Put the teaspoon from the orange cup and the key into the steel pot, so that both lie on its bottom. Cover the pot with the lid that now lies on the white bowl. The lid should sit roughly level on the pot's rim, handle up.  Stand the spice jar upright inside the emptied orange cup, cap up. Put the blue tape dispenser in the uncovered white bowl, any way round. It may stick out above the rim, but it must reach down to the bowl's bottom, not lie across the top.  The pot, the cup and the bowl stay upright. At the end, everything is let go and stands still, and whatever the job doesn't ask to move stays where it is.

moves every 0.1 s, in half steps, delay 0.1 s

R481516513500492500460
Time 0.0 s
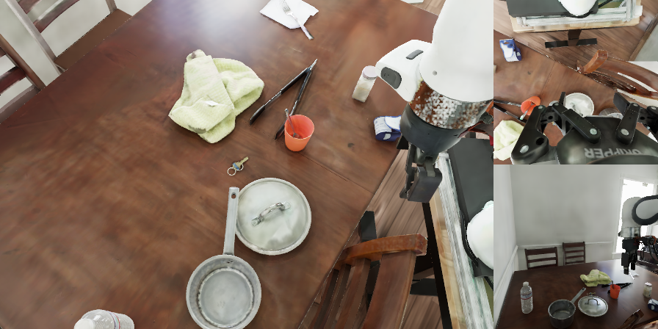C563 R560625312512599494484496401089e668529296

R464532524500482503460
R445548537500474503462
R434560546500468503472
R427564551500466500482
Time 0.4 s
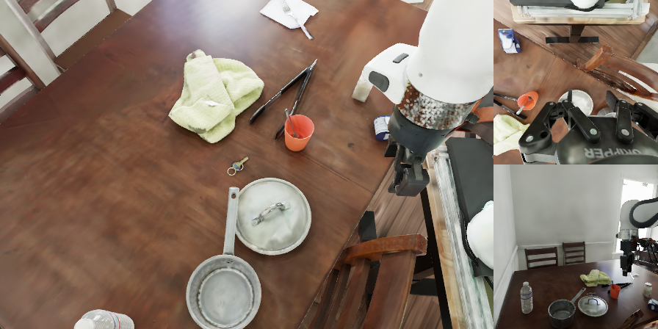C563 R556629314510599494492495400061e663527297

R423564550500466500492
R420562550502466501500
R420560550502464501500
R422560551502464501500
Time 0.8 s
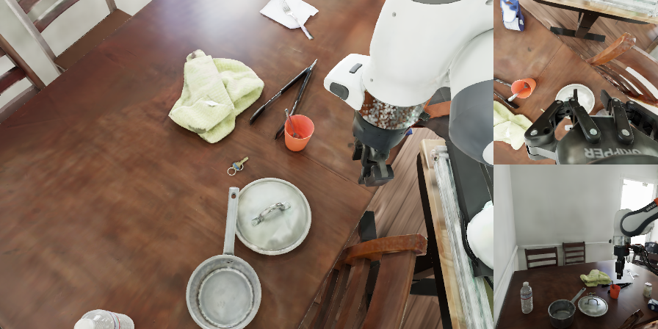C563 R547638320509599495508494400048e649523300

R422560551502464501500
R420560553503464503500
R420562553503464503500
R422562551502464501500
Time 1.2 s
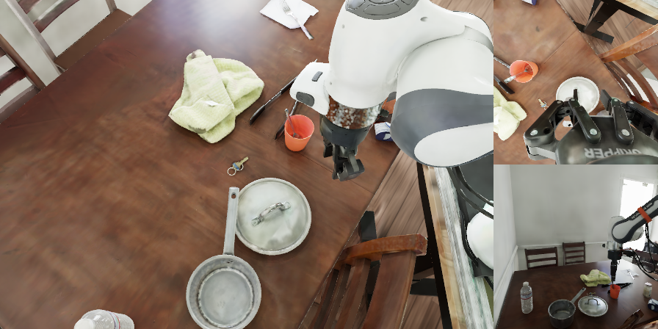C563 R537646327508600497525495403048e633522303

R420564550502466501500
R419564549500466503500
R418564546499466504500
R417564545497466503500
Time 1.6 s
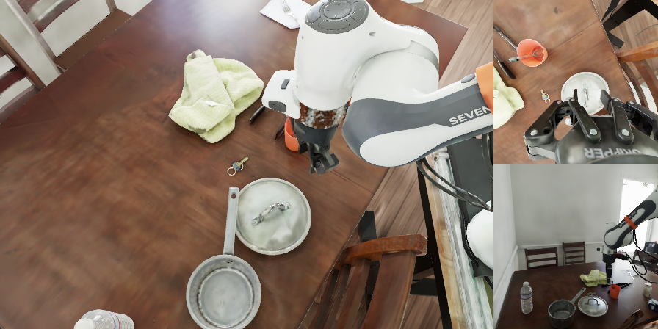C563 R527655334507600499541496409048e618524305

R418564546497466503500
R417564547499466504500
R419566549499468504500
R419566551499468504500
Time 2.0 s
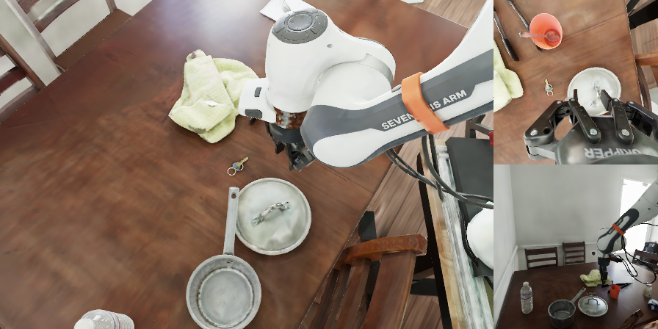C563 R517663340506600500556497418048e604529306

R420566553499468504500
R419566551499468504500
R417568550496468505500
R417570547496466505500
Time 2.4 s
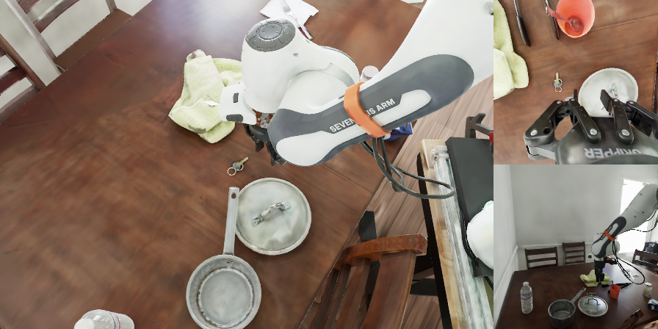C563 R507672347505600502569498428048e592536309

R417570547496466505500
R439554534496476505500
R444552528496480505500
R451550524496480505500
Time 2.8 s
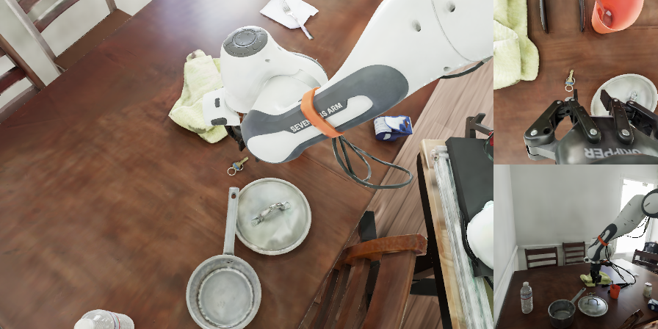C563 R498680353504600502579498439048e582544312

R452546522498480506500
R462538517496486505500
R471536512496490505500
R478534510496492505500
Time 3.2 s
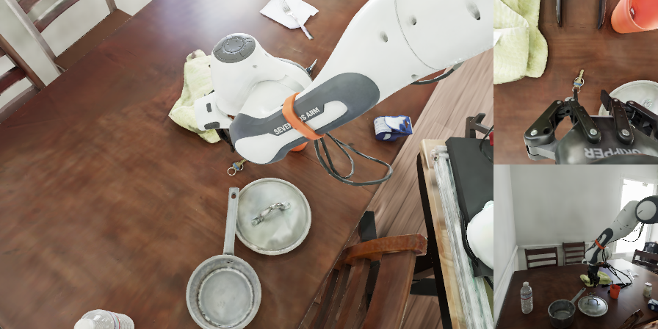C563 R493686355503600502584499446048e577549315

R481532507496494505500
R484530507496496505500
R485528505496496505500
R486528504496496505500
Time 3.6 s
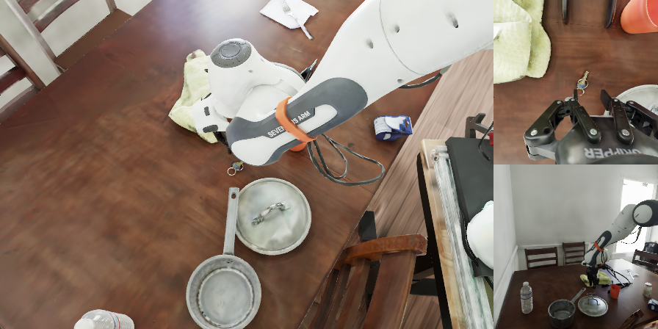C563 R492690356502600502586499449048e575552316

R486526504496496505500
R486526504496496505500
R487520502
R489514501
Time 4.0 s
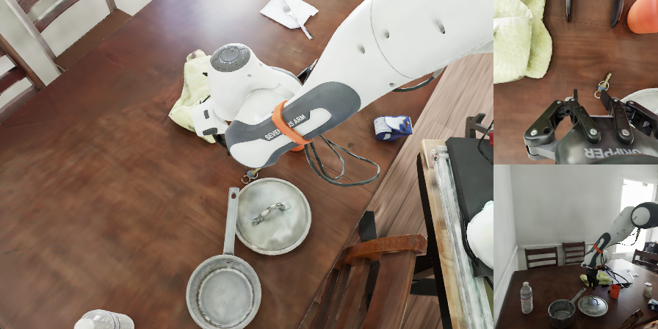C563 R491693357502600502587499451048e574554317

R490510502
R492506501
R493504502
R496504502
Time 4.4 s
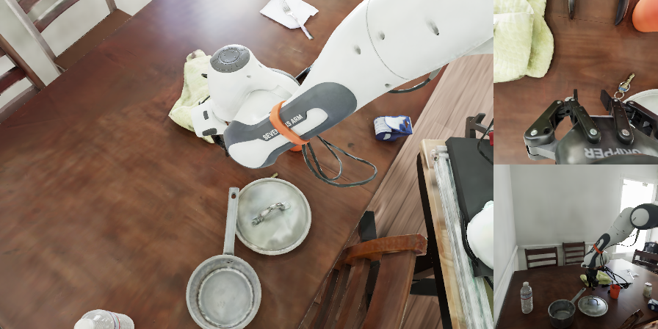C563 R490694357501600501587500451048e573555318

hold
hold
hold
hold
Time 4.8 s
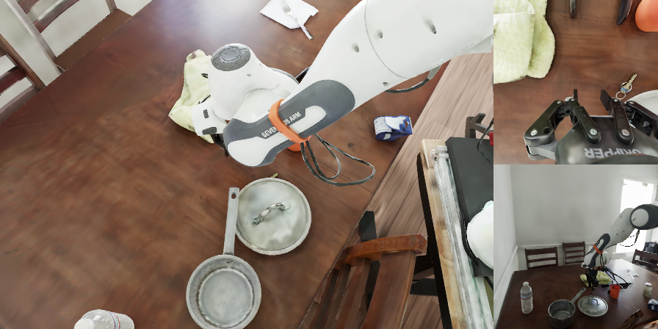C563 R490694357500600500587500451048e573555319

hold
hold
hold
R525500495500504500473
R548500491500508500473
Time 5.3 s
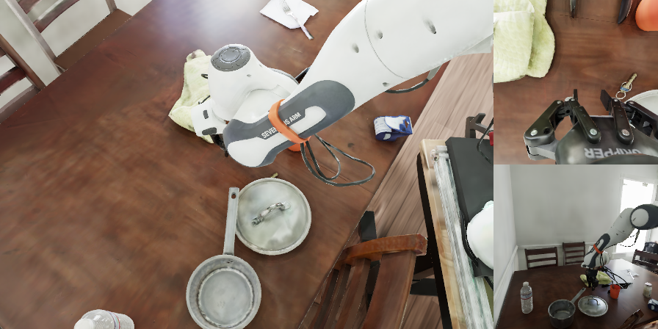C563 R490694357500600500587500451046e573555319

R573500486501512498476
R594496480501516498486
R605492477501518498500
R604486474501518498500
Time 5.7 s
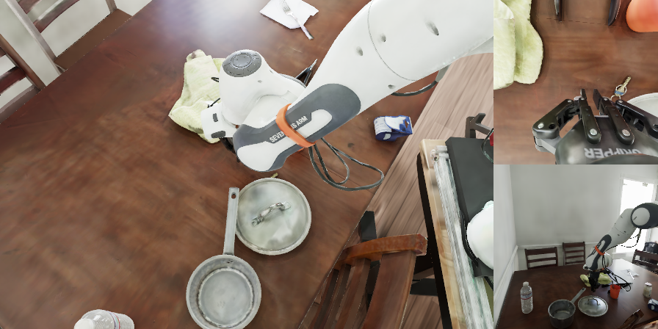C563 R496697356500600500585500448021e574554318

R586482476501514498500
R575484477500514500500
R565488479500512500500
R559490480500512500500
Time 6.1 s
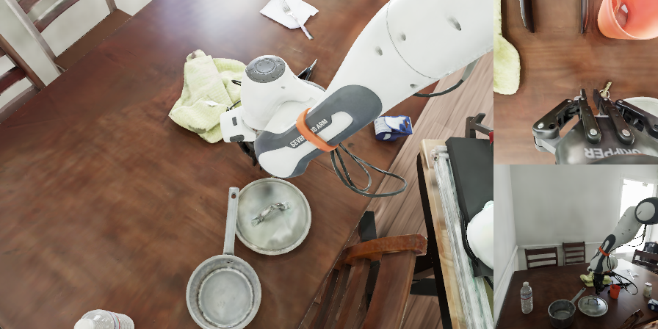C563 R505698354500600500582500443021e577549317

R555492482501510498500
R546490484501510498500
R539490486502508501500
R534490485502508501500
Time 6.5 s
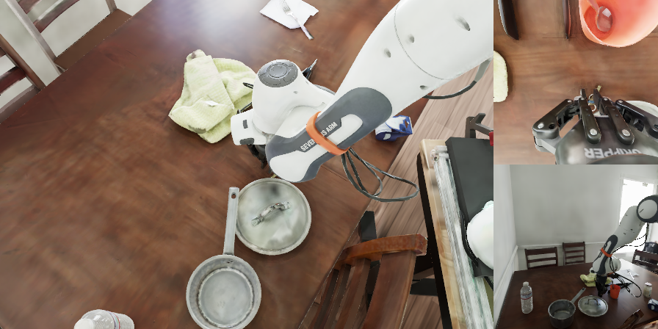C563 R511699352501600500580499440021e579548317

R534490485502508501500
R534492482500508500500
R531490482500506500500
R526488482
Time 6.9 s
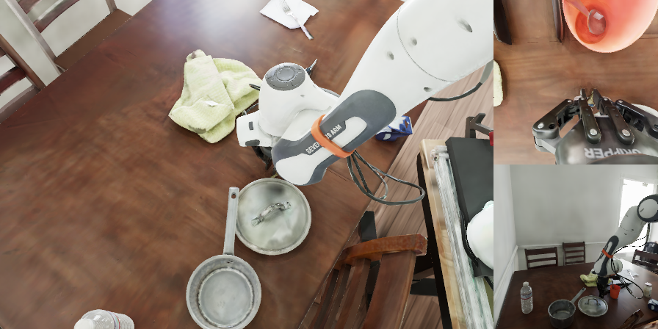C563 R513701352500600500579500439021e579547317

R520484486
R516482487
R515482489
R515482489
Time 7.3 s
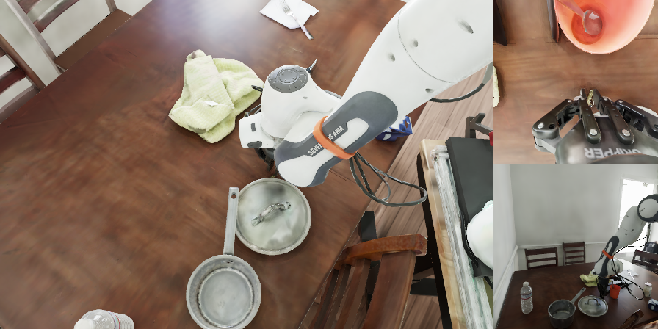C563 R514701351500600500579500439021e580547317

R516484487
R513486488
R511488491
R505492494
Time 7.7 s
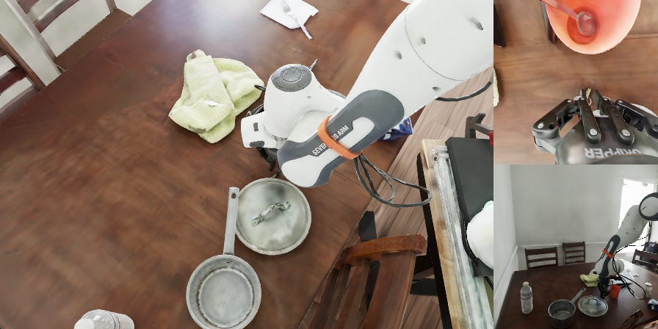C563 R516699350500600500578500438021e581546316

hold
hold
R497504503
R496506505
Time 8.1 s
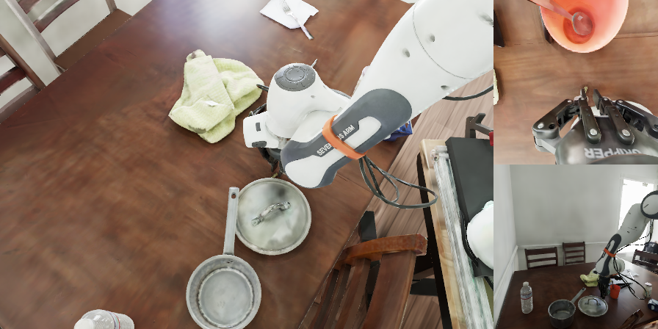C563 R517698349500600500578500437021e582544316

R498506506
R498506506
R498506506
R498506506
R498506506
R498506506
R496504505
R496502502
R494500500
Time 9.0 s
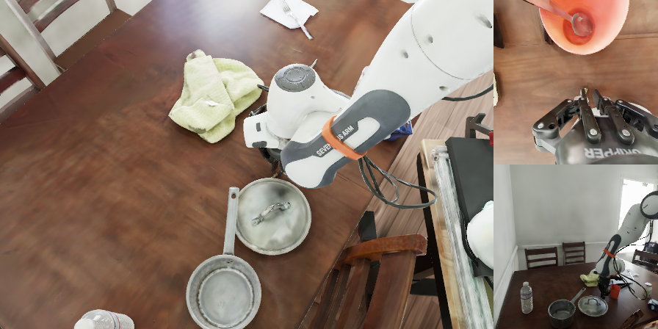C563 R517699350500600500578500437021e582545316

R496500502
hold
hold
hold
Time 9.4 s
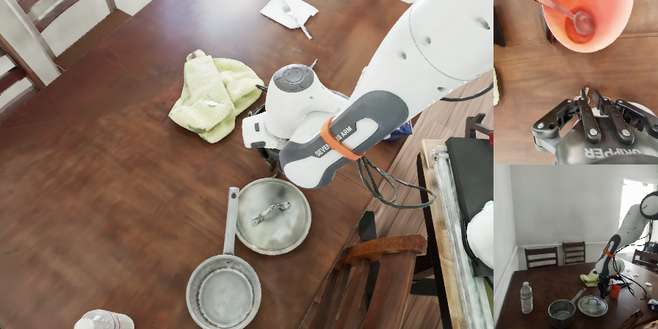C563 R516699350500600500578500437021e581545316

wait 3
R500508500
R500514500
R497520500
R497520500
R496520502
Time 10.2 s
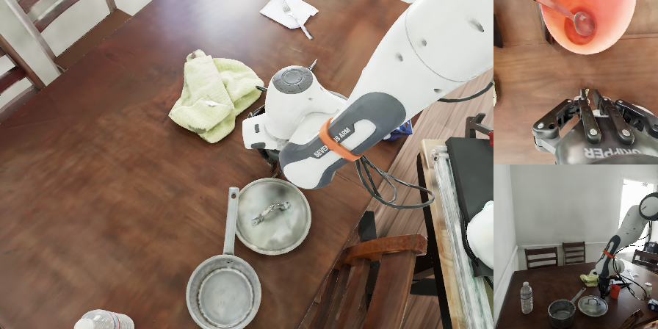C563 R516700350501600500578500437021e580546316

R496520499
R496516499
R496512499
R494510498
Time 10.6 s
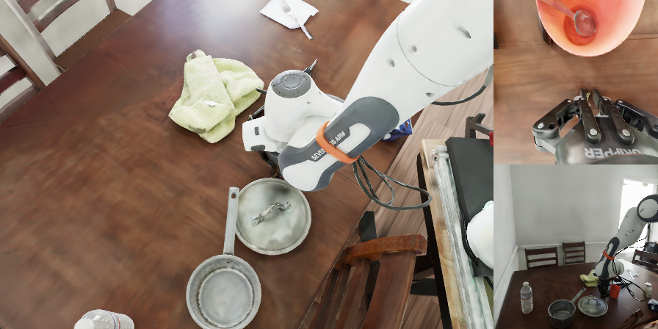C563 R517703350501600501578499437021e579547316

R494506498
R493506496
R494504495
R494504495
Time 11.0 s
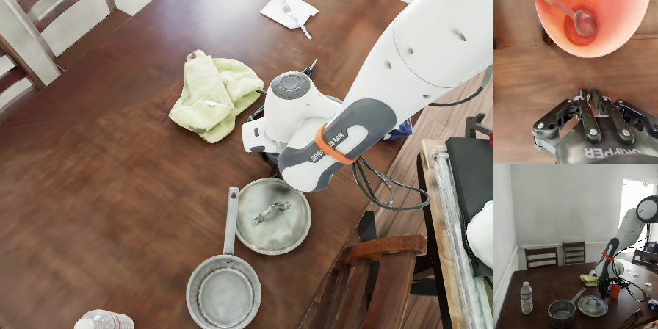C563 R517704351502600501578499438021e578548317

R495502496499502502480
R495502496499502502480
R495502496499502502483
R495502496499502502491
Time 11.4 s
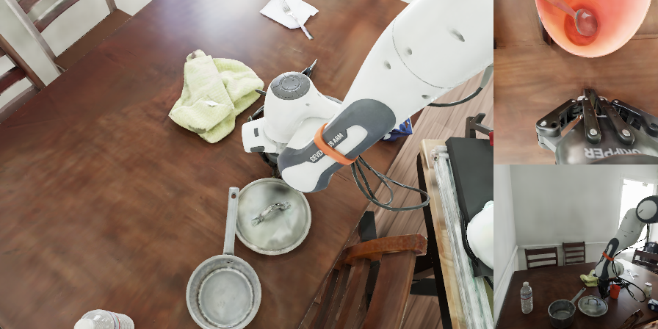C563 R517704351501600501578499438009e578548317

R497502495499502502493
R497502495499502502493
R498502496499502502493
hold
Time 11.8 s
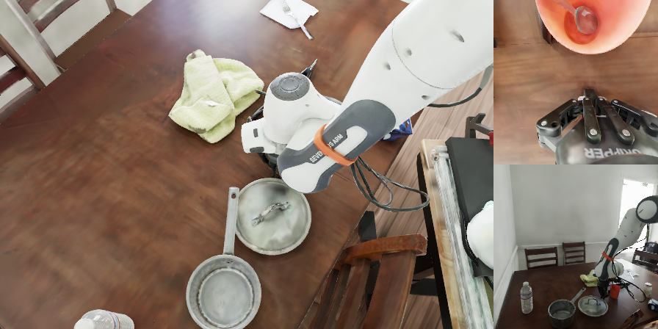C563 R516704350501600501578500437008e578548317

hold
hold
hold
hold
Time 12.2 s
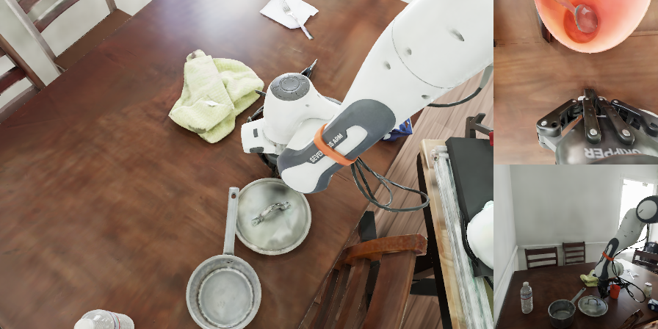C563 R516704350501600500578500437008e578548317

hold
hold
hold
R497498510
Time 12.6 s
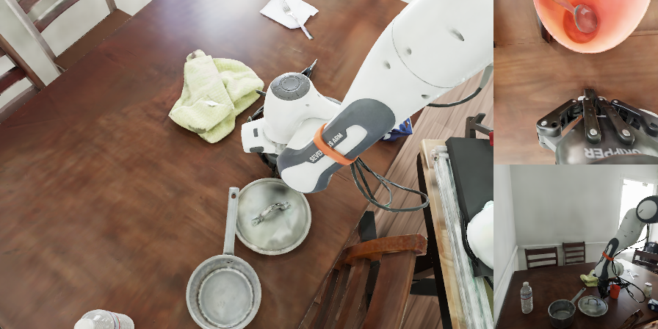C563 R516704350501600500577500437008e578548317

R493494518
R486492535
R477490549
R466480564
R463472574
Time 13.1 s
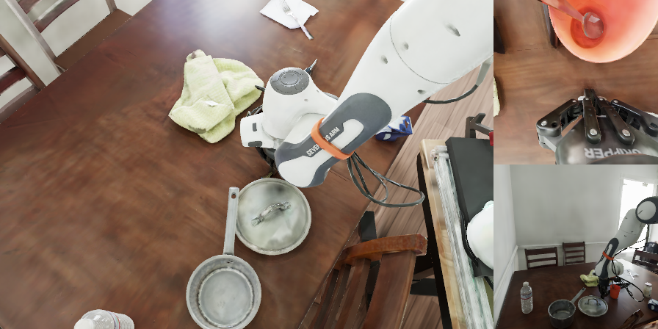C563 R514704354499600501576501435008e578549319

R469432560498494496493
R478394547498494496493
R489358522500498494493
R499332502500504494493
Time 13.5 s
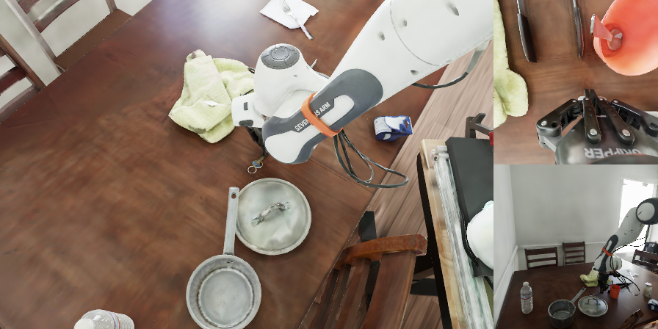C563 R509697363498600500576502435008e580548321

R503336469500512494493
R506352441501518493493
R509386418501518493493
R513414405502518491493
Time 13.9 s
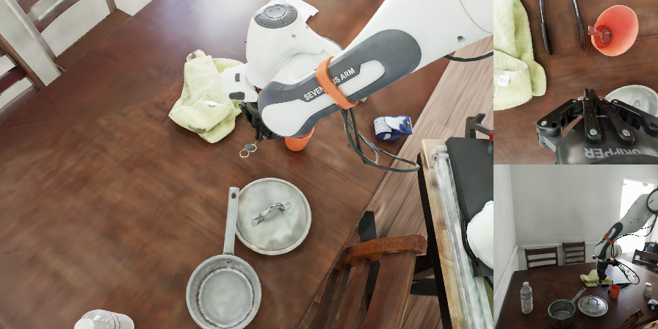C563 R504676361497600499571502430008e588540317

R517434407502516491493
R517440412502518491493
R516442417504518493493
R515440415502518494493
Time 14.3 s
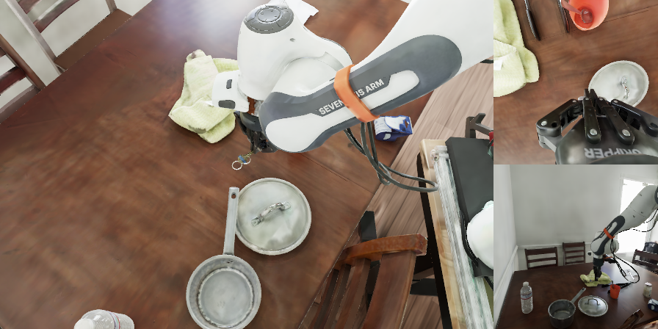C563 R502668348498600499565500424008e593535311

R513448414502518494493
R513454408502518494493
R511466407504518493493
R510476406504516493493
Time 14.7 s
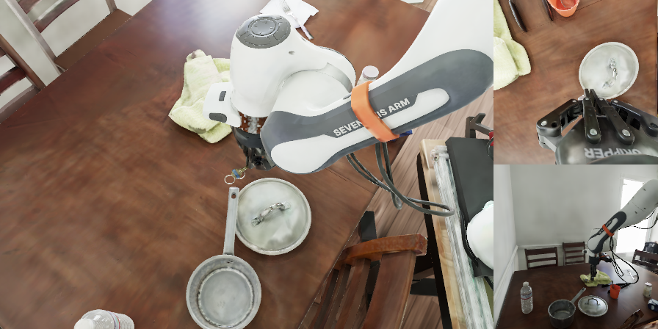C563 R499663335498600499557500418008e596533307

R510482406504516493493
R510484408505518494493
R509486410505518494493
R508486412504518495493
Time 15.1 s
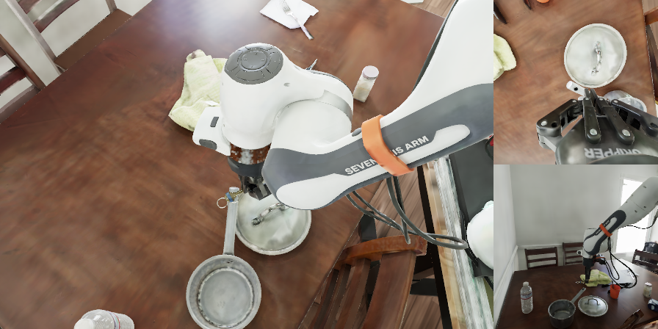C563 R496663320499600498549499413008e596533303

R505488412504518495493
R502490415504518495493
R499494415505518497493
R495498417507518495493
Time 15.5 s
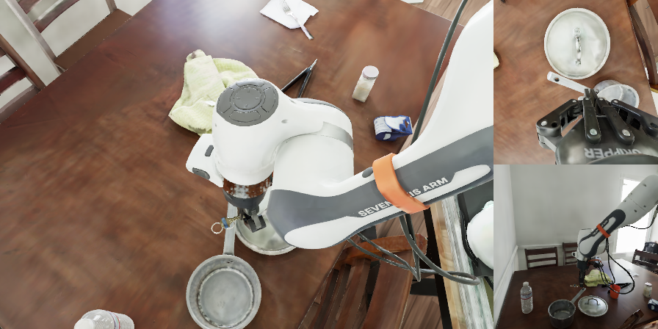C563 R495663304499600498539498408008e595533299

R490502417507516495493
R484508418505516497493
R481512423505516497493
R482512435507514498493
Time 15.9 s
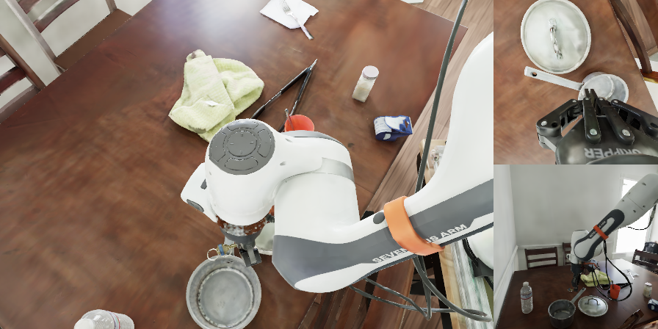C563 R494664292500600497532498405008e594533296

R483510446507512498493
R485504469507508498493
R487502475507506498493
R487500481508506499493
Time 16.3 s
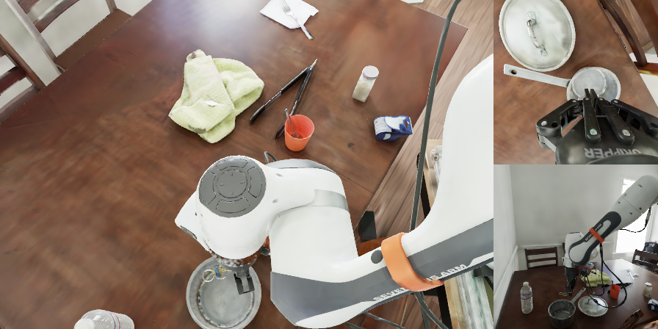C563 R492667283501600497526497403008e591535294

R490498481508506499493
R493498481507504498493
R493498481506504500493
R493498484506502500493
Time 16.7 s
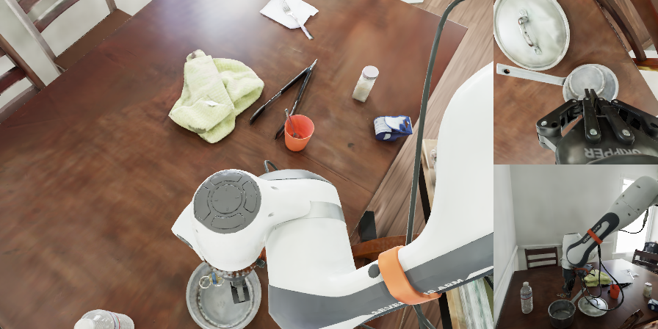C563 R491668279501600498522498403008e590536293

R493498486506502500493
R492498485506502500493
R494496489506502500493
R495494493507500501493
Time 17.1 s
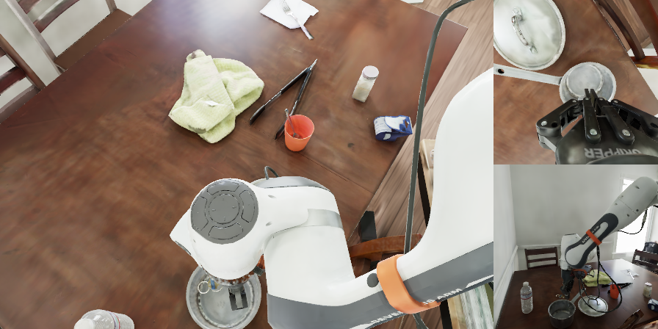C563 R491668277501600497521497402008e589537292

R497494497507500501493
R497492500507500501493
R497492503506500500493
R497492503507498498493
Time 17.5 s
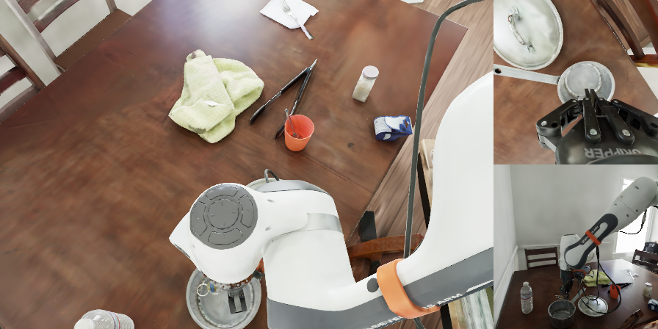C563 R490668276500600498520498402008e589537291

R497494503506498500493
R500496503
R505498504
R505498504
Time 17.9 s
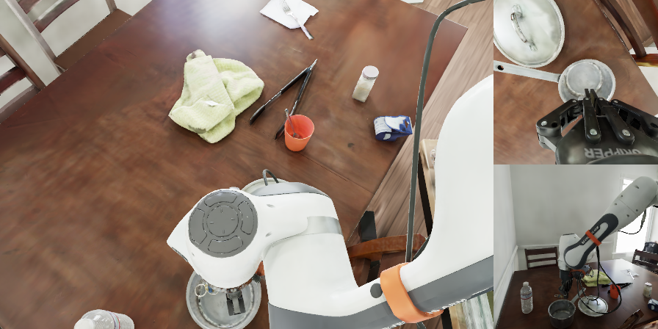C563 R490668276499600500521500402008e589537291

R505498504
R503498503
hold
hold
